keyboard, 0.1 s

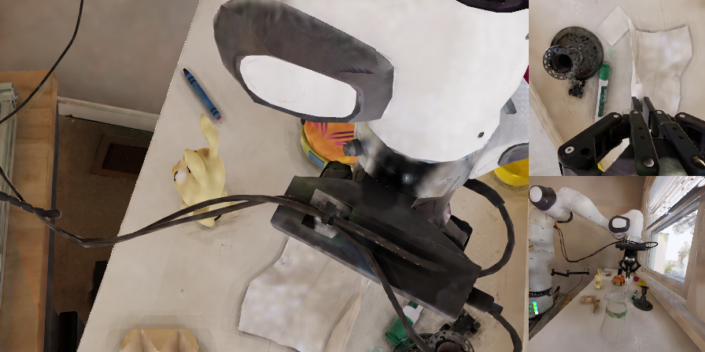R 101 605 284, -2 100 0, -87 -2 49, 9. Camera 720, 0 86 51, 100 0 0

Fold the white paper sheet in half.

> a8 f4 w5 j1 x8
